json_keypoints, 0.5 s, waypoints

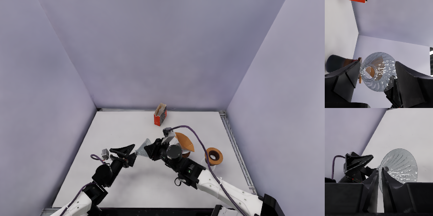R 264 47 273, 69 70 -18, 49 -63 -60, 5. L 279 128 212, 94 -34 -7, 11 12 99, 66. Camera -46 -31 876, 69 1 -72, 2 -100 0
{"right": {"points": [180.8, -37.5, 294.5, 257.7, 54.4, 280.3, 269.5, 38.9, 265.5]}, "left": {"points": [166.1, 169.5, 219.9, 283.4, 133.3, 254.6, 273.7, 123.4, 169.4]}}

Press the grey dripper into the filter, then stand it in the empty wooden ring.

{"right": {"points": [158.7, -60.3, 339.9, 230.8, 32.7, 314.0, 244.8, 18.8, 310.9]}, "left": {"points": [137.7, 187.0, 206.3, 257.1, 152.8, 235.2, 244.2, 144.7, 150.4]}}
